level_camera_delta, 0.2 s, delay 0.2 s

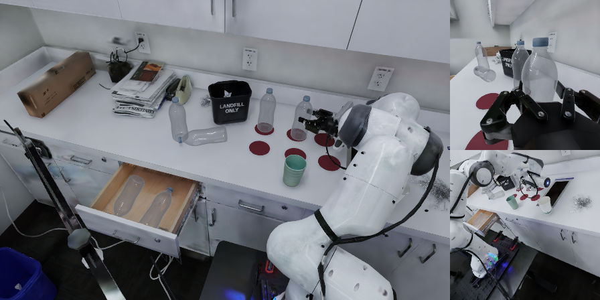R 339 764 989, -77 5 63, 63 -1 77, 69. Camera 893, 0 70 71, 100 0 0

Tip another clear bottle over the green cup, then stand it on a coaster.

R499505510498501502460
